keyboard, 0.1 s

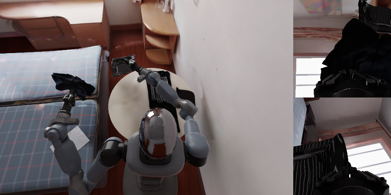R -184 927 866, -78 -7 62, 17 -98 10, 9. L -467 816 520, 5 3 100, 2 100 -4, 10. Camera 1257, 0 88 48, 100 0 0

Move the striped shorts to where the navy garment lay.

R> a9 f2 w4 i2 l2 x9 L> x10
